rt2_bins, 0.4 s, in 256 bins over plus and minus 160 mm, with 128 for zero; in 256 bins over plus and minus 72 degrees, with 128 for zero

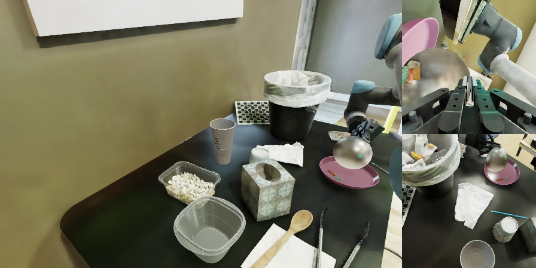R 304 -319 122, -36 93 4, -43 -20 88, 6. Camera 207 598 553, 63 -62 -47, -71 -70 -4

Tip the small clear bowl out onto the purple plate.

0 124 141 126 131 128 128 255
